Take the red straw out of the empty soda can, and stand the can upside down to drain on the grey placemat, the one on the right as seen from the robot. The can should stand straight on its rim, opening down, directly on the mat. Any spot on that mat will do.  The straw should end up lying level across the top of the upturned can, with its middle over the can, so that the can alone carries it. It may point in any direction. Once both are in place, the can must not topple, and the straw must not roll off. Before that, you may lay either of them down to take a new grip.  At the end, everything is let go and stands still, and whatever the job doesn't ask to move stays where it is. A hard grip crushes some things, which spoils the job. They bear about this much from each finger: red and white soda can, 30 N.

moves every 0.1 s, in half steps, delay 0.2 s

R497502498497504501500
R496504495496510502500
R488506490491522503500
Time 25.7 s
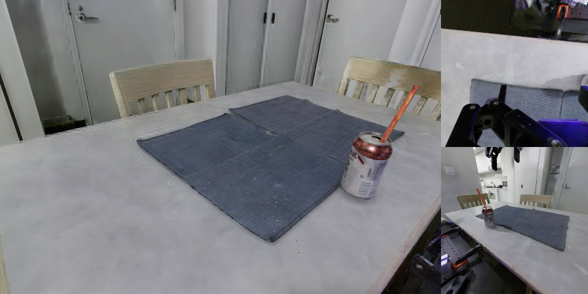C529 R609516388527596493433513427089e637413288

R482510484486534507500
R478510479480544509500
R477508480477548509500
R476508482476552508500
R475508484476552508500
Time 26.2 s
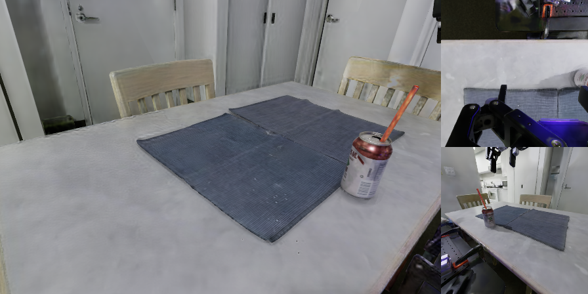C529 R606518385522596484423507437089e636412291

R475508484476554508500
R475506484476554508500
R473506483476554508500
R473504483475554510500
R473504483475552510500
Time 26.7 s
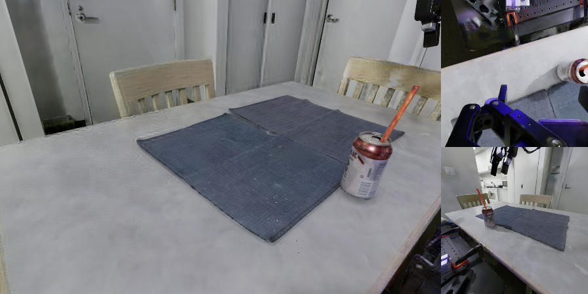C529 R601521380509594467407495463089e633412297

R474504481475552510500
R474504481475552510500
R473504480473554509500
R473504480473554509500
R471506479473554509500
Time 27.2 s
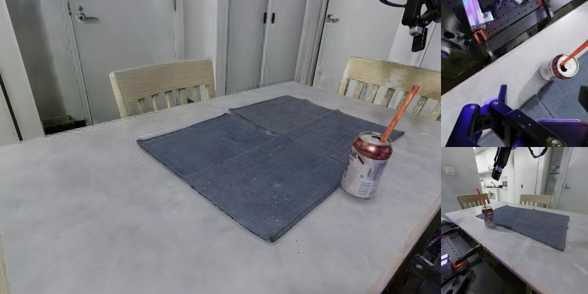C529 R597524377492590456401487490089e631411301

R472506477475552510500
R471506474475552510500
R474506474475552510500
R475504476477548509500
R481504481481540507500
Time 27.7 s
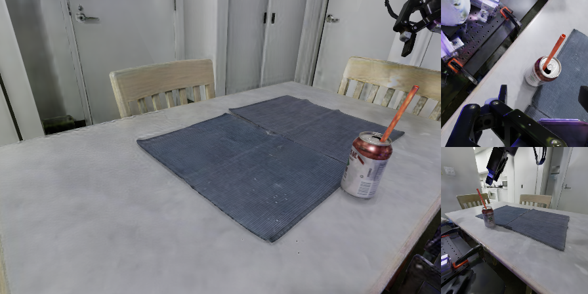C529 R591526373471581449405482526089e631412304

R481502485484536506500
R482502488487534506500
R482502488487534506500
R487502491492526505500
R490500493492524505500
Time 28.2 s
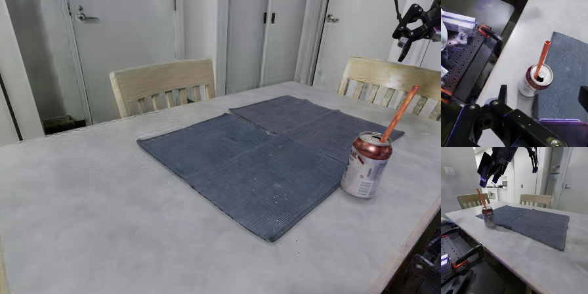C529 R588528370457574449414483548089e631412304

R489498495495522504500
R491494496495518504500
R494492498498514503500
R496492499499510502500
R496490499499510502500
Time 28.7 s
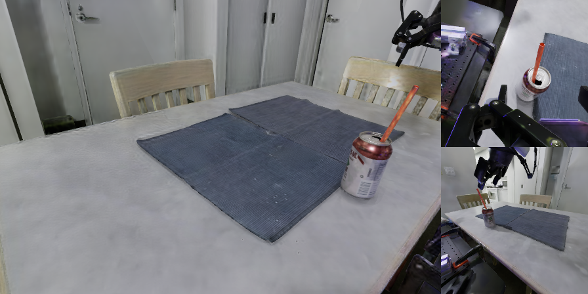C529 R587529369451571450419484556089e631412304

R496490499499508502500
R496492499501508503500
R498494499
R501496498
hold
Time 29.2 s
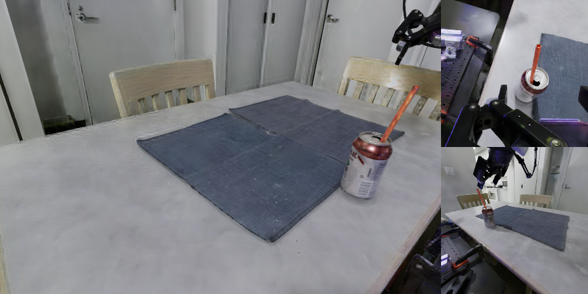C529 R586528369448571451421484560089e632412303

hold
hold
hold
hold
hold
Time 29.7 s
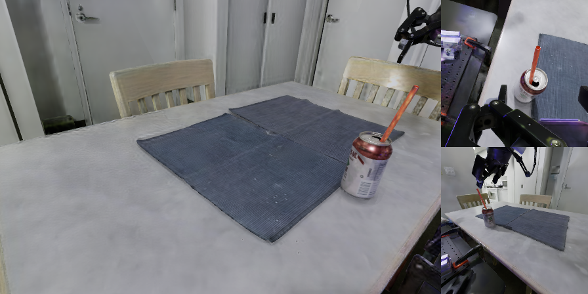C529 R586528368447570452422483561089e633412302

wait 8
R488516492
R478528483
R460546469
R451556458497496501500
R449558457
R464542467
R471536474
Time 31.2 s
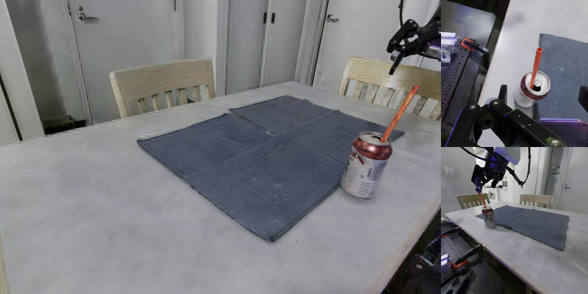C529 R583533366447570452423484562089e632412303

R475530479
R475526479
R475526479
R479522481
R483516486
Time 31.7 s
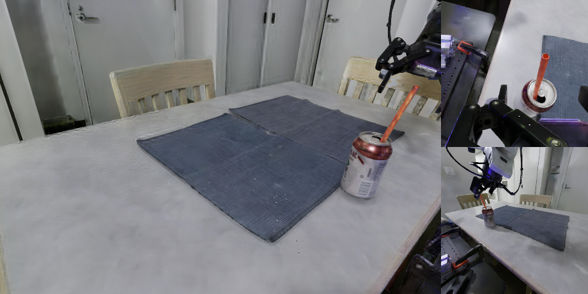C529 R577540361448570451422485561089e629412306

R484514487
R484514487
R483516486
R484518485
R486514489
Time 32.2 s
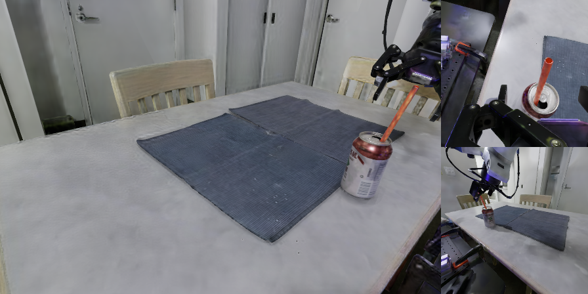C529 R575543359448570451422485561089e628412307

R489510491503496502460
R492506495503498502460
R493502496502498504460
R494502494502498504460
R494502494502496504460
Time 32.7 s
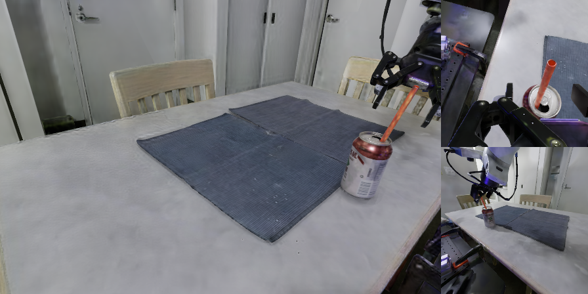C529 R574544358448570451422485561076e628412308

R494502494503496502460
R495502497502498501460
R497500498502498501466
R498498499500500500476
R500498500500500500487
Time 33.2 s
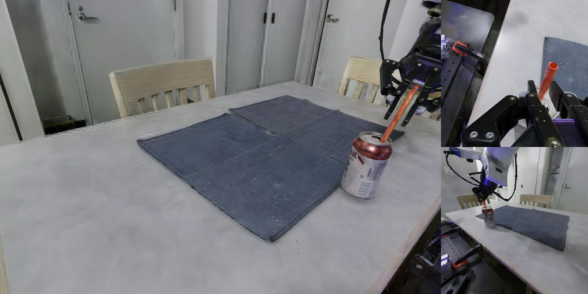C529 R573545357448570451422484560019e628412308

R500498500500500500492
R500498500500500500492
R500498500500500500492
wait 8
R502496501
R502492501
R499484504494500498492
R499478504491500496492
R498472511483500494492
R500470514477500492492
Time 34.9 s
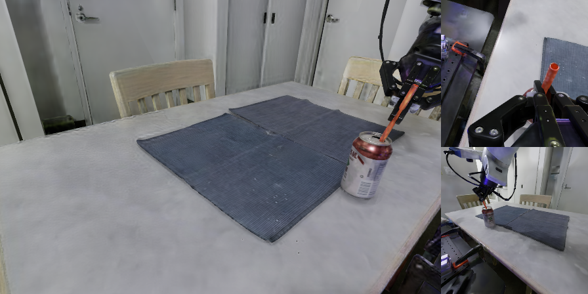C529 R573544357447570451422483560009e628412308

R502472518473500490492
R506478523472498489492
R509476523472498489492
R514474523474498488492
R517460518480498490492
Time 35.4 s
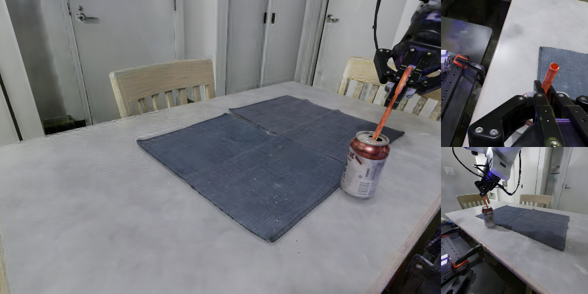C529 R570538359448565445422490562009e627412309

R520446513485498490492
R521430509488498492492
R523416505492498495492
R522406503494500494492
R523400501494500494492
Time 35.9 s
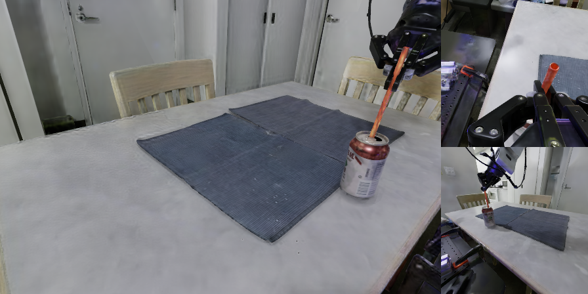C529 R569530361450562439421497562009e626412311

R523402498495500492492
R523408498495500492492
R524428499495500492492
R524446499495500492492
R524468499495500492492
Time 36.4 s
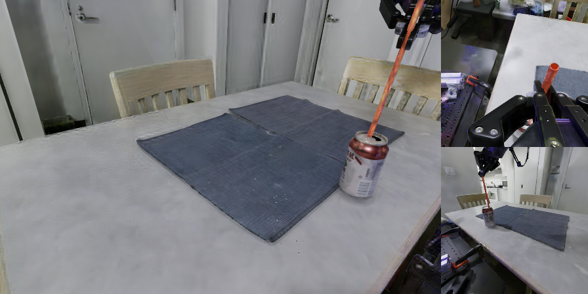C529 R569514362450561439421497562009e630412303

R524484499494500494492
R523494498494500494492
R523496501494500494492
R522496500494500494492
R522496500494500494492
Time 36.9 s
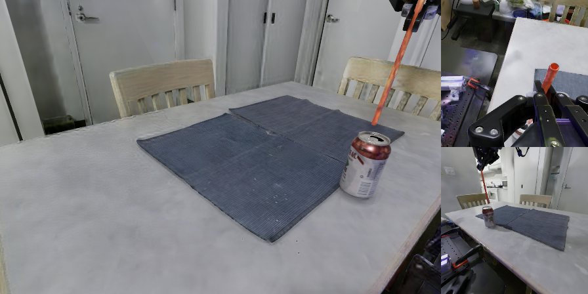C529 R569509362449561439421496562009e632411300

R519498500494500494492
R512498503
R505500503
hold
hold
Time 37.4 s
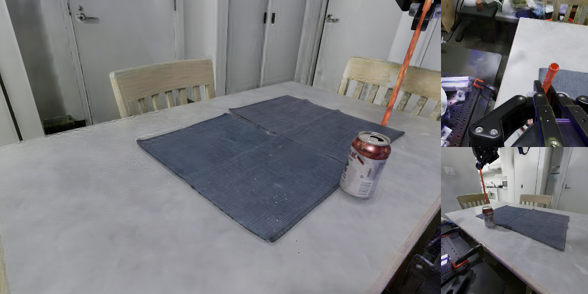C529 R572508361451561438422500562009e632411300

R499504502
hold
hold
hold
hold
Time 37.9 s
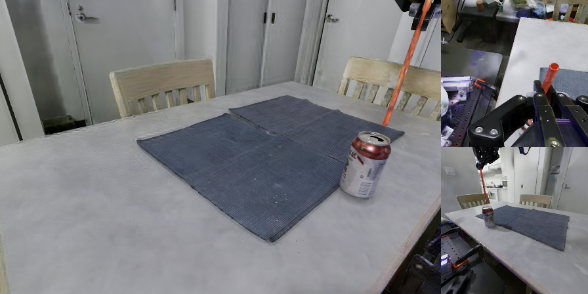C529 R572508361451561438422501562009e632411301

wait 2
R499498509505500496492
R500498519510502492492
R502496542518504483492
R502494563526506474492
R501500579535508465492
R503506588538510463492
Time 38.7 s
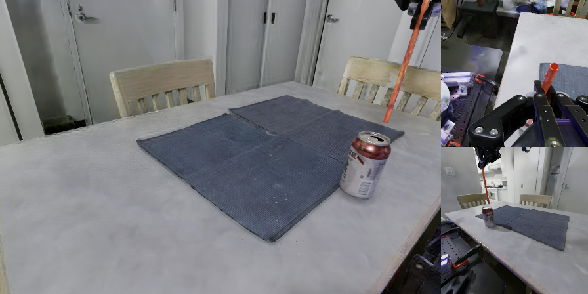C529 R573508365454565440422502562009e631411301

R500528584541510462492
R502548578540510464492
R500548555530508472492
R502560549528508475492
R502574549528508475492
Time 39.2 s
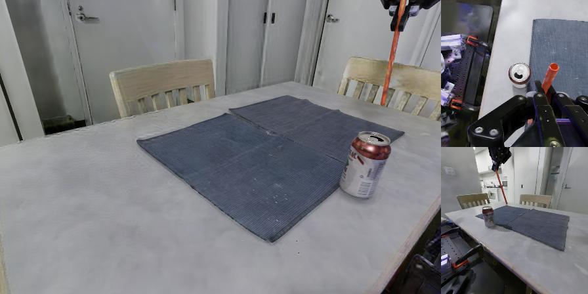C529 R574511380469586458425505566009e630411301

R502574544525508476492
R501580546526508474492
R502584549529508474492
R499576545528508475492
R499578545528506475492
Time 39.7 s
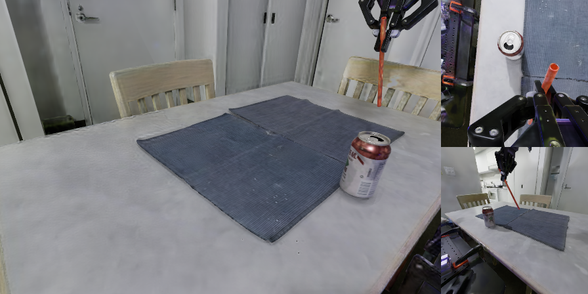C529 R575523389483595473428507569009e626411304

R500580548529508474492
R501572543527506477492
R501576546527506477492
R502580549528506475492
R501572543526506479492
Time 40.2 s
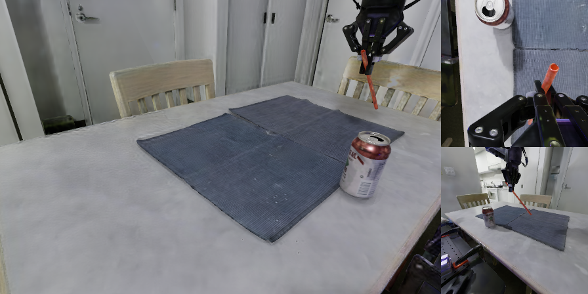C529 R577536399500599490432508573009e621412310

R498578544527506477492
R497580548529506478492
R495572544526506479492
R491576547526506479492
R488576552529506478492
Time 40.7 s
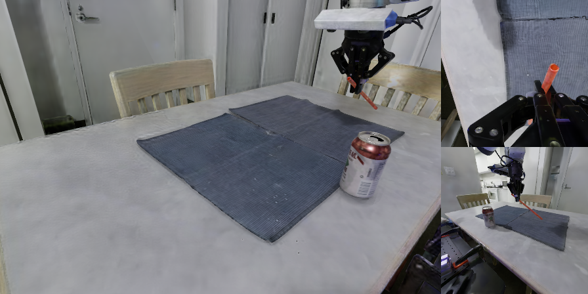C529 R579549408518598506436507576009e615415320

R484570550526504481492
R484578550525504480492
R486582551525504480492
R488574545523504484492
R487576535519504486492
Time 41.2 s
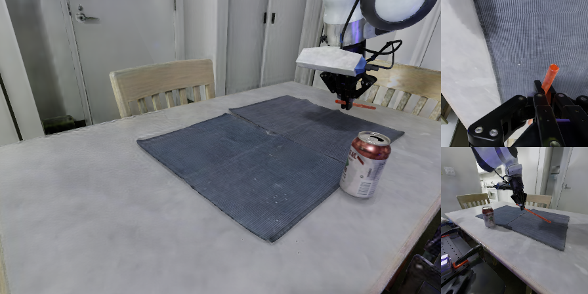C529 R580561416534592521439505579009e607421331

R488572523515502488492
R489566517514502490492
R489552510510500492492
R490544505507500493492
R489536502505500496492
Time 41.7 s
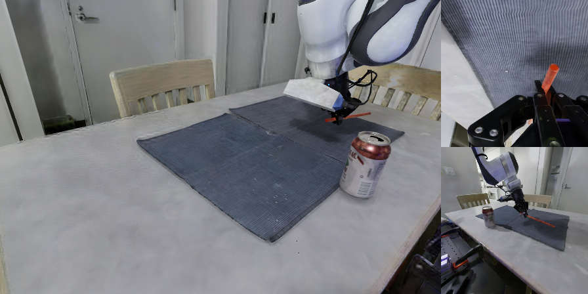C529 R580574422544585529442502581009e597429340

R491530499
R492526497504498498492
R493524496
R492522495
R492522495
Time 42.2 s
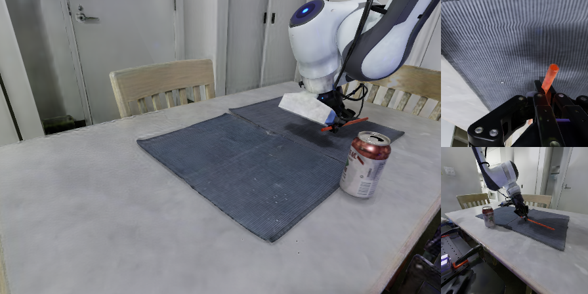C529 R580580423547583532443501582009e593434343

R492522495502498501492
R490518493502498501536
R490512493502498501536
R488508492501498503536
R491506492499498502532
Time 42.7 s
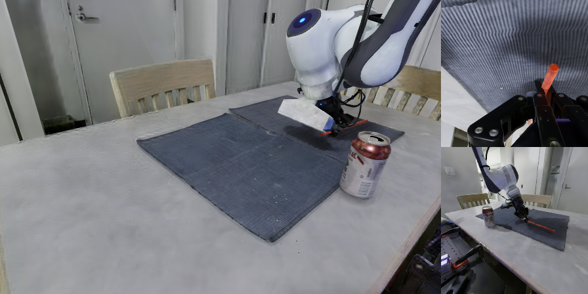C529 R580583423548582533443501582011e591436344

R491504492499498502522
R492504490499498502513
R492504490
R494504491
R497504493
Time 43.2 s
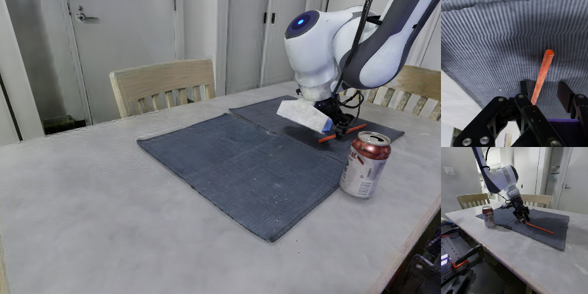C529 R580583423548581533442501582045e590436344

R499504494
R502502494
R502502494
R501500496
hold
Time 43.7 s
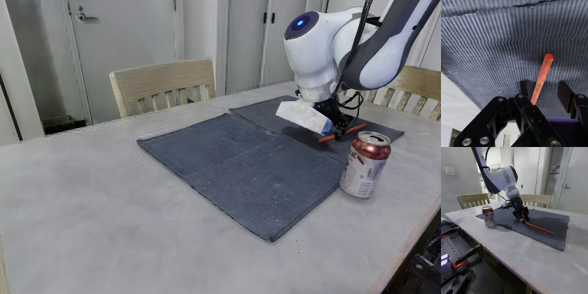C529 R579584423547582533442501581045e590436344

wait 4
R502484494497500505500
R499470490495500508500
R501438479485498519500
R505410470476494525500
R511398457469492533540
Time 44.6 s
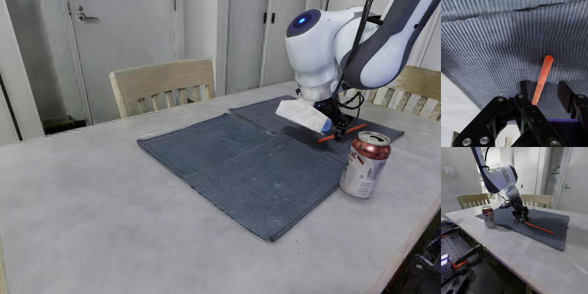C529 R578583422545583532443500582045e591435343

R512394446468490539540
R513416432467490540540
R512436422467488540531
R513456418468488539522
R510464418468488539512
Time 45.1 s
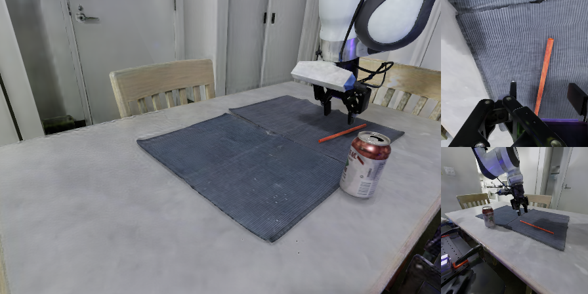C529 R578570417528594518443501582067e604424336

R509468420468488539500
R507468423469488540500
R509466424469488540500
R509464420468488539500
R506462421467488540500
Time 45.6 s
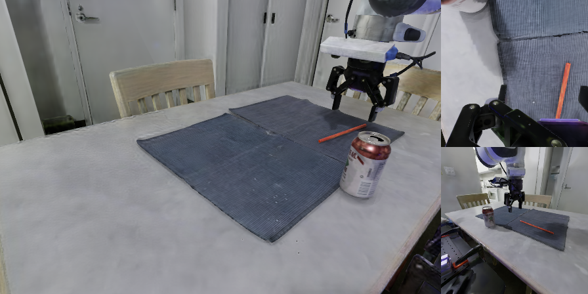C529 R579564402499600496440502580089e614417326

R504462421467488540500
R502462423467488540500
R502462423466488542500
R505462427468490541500
R504464436470490538500
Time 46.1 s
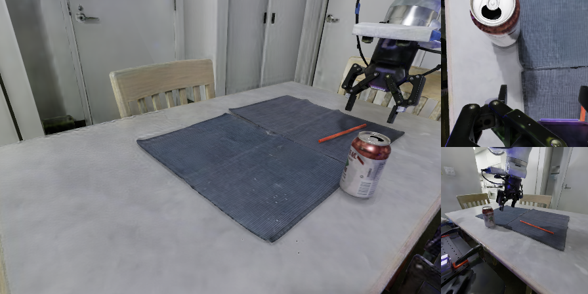C529 R580559389475594476436503577089e619415321

R503468447477492532500
R502472456480492527500
R500474464482494524500
R499476468484494521500
R500480474487496520500
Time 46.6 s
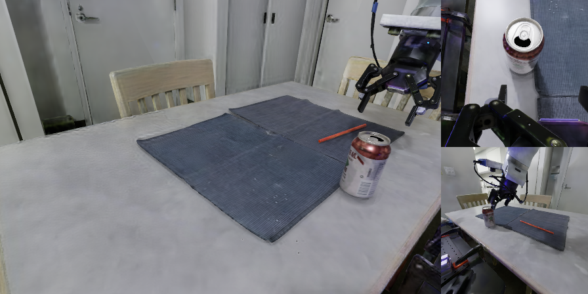C529 R581555378458582461433502575089e621415321

R501482477488496518500
R503484478487496516500
R503486478487496516500
R500488481489496514500
R500492488491496511500
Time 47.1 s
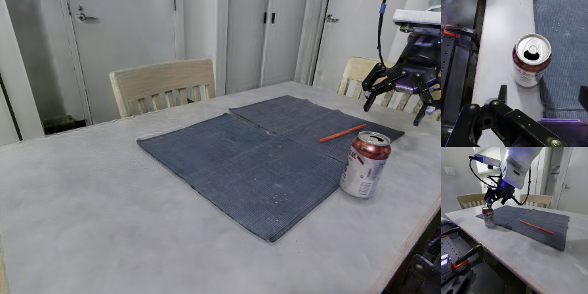C529 R581552374452575455433501574089e622415321

R500494493495496508500
R499494497496496507500
R499494497496498507500
R499494497496498507500
R500496500497498505500
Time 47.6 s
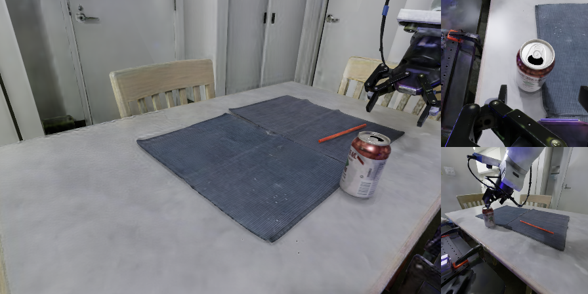C529 R581552372450573453432500573089e623415322

R501496503
R498498506
R497500505
hold
hold
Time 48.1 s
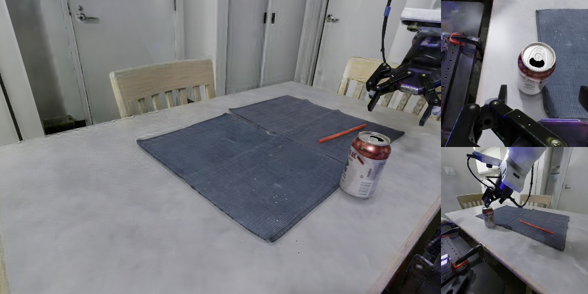C529 R581551372448570452432500573089e623415323

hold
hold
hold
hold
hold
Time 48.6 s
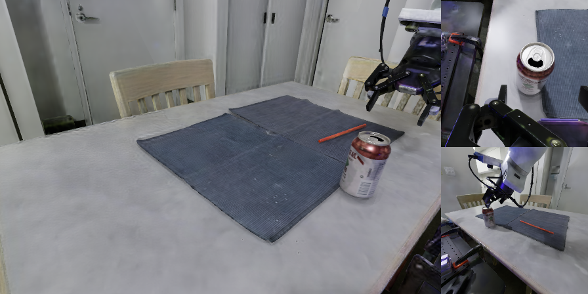C529 R581551372448570451431500573089e623415323

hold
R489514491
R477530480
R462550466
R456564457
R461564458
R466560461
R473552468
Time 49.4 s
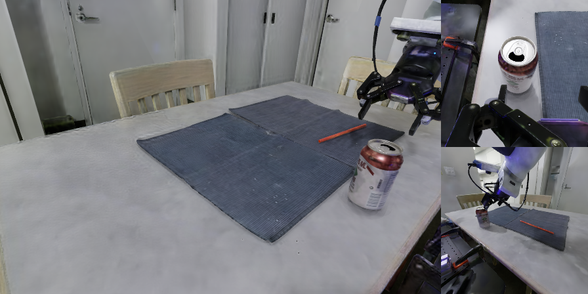C529 R576556368447569451432500573089e621416326

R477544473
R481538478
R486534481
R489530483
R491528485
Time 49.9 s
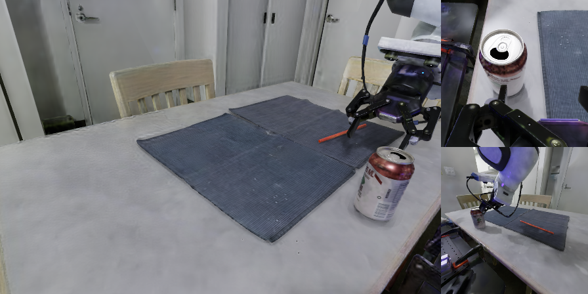C529 R570563363447569450431500573089e618418330

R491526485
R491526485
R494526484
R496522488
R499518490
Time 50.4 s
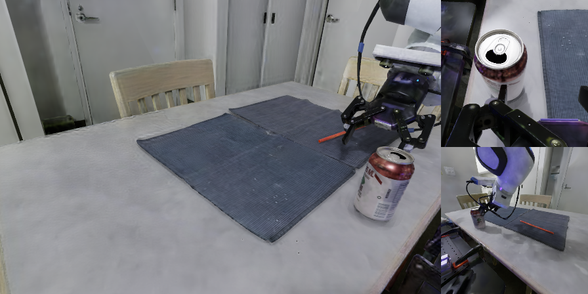C529 R568566362447569450432500573089e617419331

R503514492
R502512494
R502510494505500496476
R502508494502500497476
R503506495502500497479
